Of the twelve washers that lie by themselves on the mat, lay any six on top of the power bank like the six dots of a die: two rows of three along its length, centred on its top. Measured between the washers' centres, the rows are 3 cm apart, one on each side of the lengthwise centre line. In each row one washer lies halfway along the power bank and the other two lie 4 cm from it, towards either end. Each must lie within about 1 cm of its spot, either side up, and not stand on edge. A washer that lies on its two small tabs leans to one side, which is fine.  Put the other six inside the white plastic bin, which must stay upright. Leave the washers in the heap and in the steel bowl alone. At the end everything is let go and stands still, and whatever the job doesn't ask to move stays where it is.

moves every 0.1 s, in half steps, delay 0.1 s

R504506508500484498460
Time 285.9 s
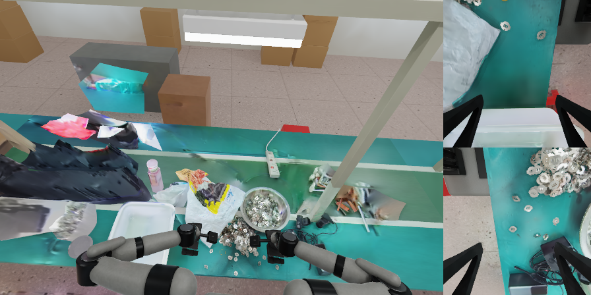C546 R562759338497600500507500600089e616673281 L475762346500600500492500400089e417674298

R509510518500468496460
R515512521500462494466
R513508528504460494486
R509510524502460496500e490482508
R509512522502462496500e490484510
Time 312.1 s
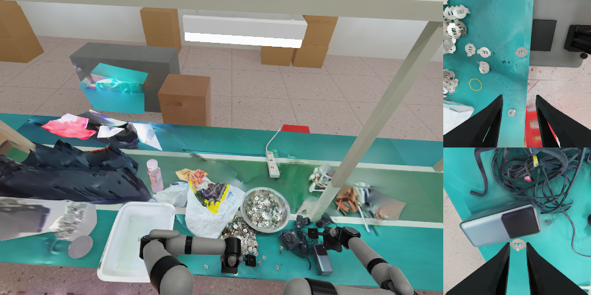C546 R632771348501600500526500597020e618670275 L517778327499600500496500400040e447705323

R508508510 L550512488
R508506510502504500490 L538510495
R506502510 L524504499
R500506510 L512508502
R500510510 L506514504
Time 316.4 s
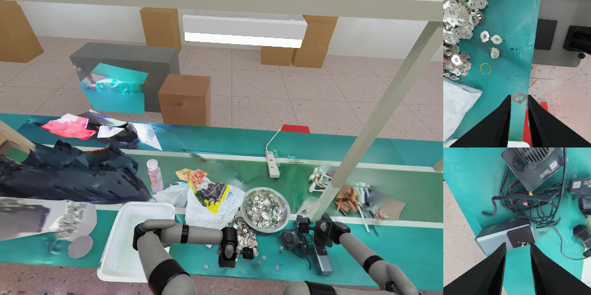C546 R620763351501600502527498596029e617665273 L512767330500600501500501400020e444688324

R504504488
R502504488
R502504488
R502504490
R500502496
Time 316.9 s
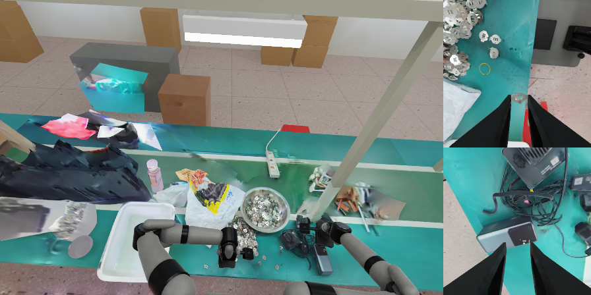C546 R620763350501600501528499596029e617665273 L512767330500600500500500400020e444688324

hold
hold
hold
R484508497500496500511 L472496507
R466514497500490500511 L442494514500498500490
R454516500500486500507 L419490525502494502490
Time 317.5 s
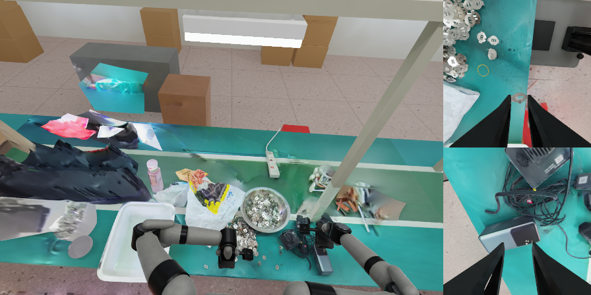C546 R619764348500600499528500596037e617665273 L510768330501600499499499400020e442686323

R470506507504490500500 L447490522504494502490e473434473
R470504509504490500500 L449490516e479436473
R460506508504488498500 L443488520502498500490
R448510506502486498500 L421488531502494502490
R464504511504490500500 L447492518500494502490
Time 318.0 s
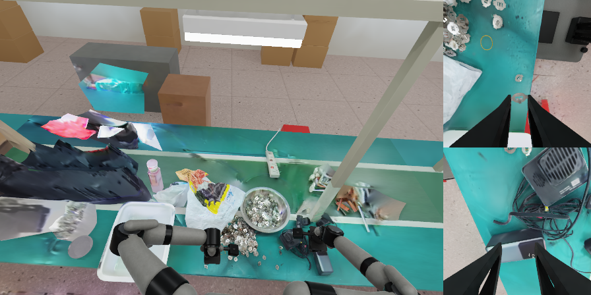C546 R611767346500600498521502598040e617666273 L496766334501600500502500400020e433671315

R468502513504490500500 L449492516
R462504509504488498500 L439492518502498500490
R450508506504484500500 L419490523502494502490
R462504509504488500500 L449490520502494502490
R466502511504490500500 L447492518502494502490
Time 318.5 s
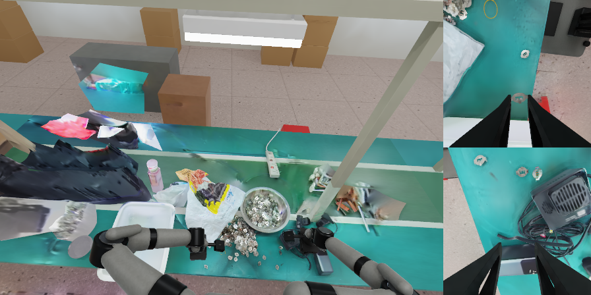C546 R603770346500600497513503599040e617667275 L482765337501600500504500400020e427662304

R460504510504488498500 L437492518
R446506508504484500500 L417492523502494502490
R462502511506488500500 L443492520502494502490
R468500511506490500500 L449492516502494502490
R462502509504488498500 L439494516
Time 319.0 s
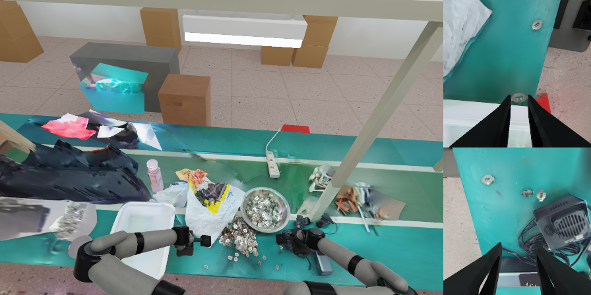C546 R595771345500600498506502600040e616669277 L469764340501600500507500400020e423657295

R446506508504484500500 L419494523500494502490
R460500512504488502500 L443494518500494502490
R466500509504490500500 L448494514
R460504510504488500500 L438494514500496500490
R446508506504486500500 L419494519502494502490
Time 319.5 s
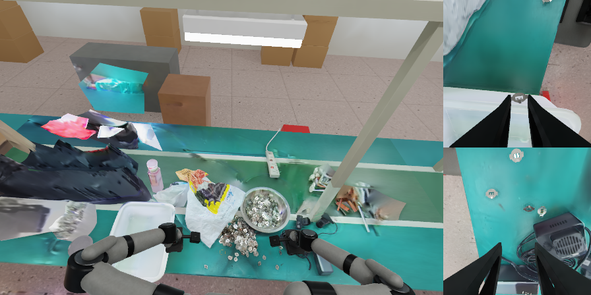C546 R587773345501600498499502600040e616671280 L456764344502600500508500400020e421655290

R460502510504490500500 L441494516502494504490
R464502509504490500500 L448496512
R460506510504488500500 L439496516500496500490
R446510504502484502500 L419496521500494502490
R460502508504488502500 L442498510500494502490
